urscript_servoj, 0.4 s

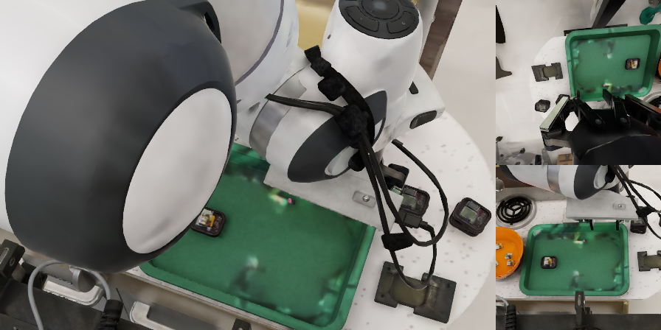R joints -4 48 -10 -108 14 155 -23, 586 -150 97, -1 -1 -100, 3 100 -1, 58. Camera 153 -209 954, 44 18 -88, 38 -93 0
servoj([-0.0719, 0.8440, -0.1660, -1.8855, 0.2521, 2.7044, -0.3956])
rq_move(87)

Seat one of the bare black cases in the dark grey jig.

servoj([-0.2216, 1.0430, -0.1525, -1.5030, 0.2264, 2.5309, -0.4836])
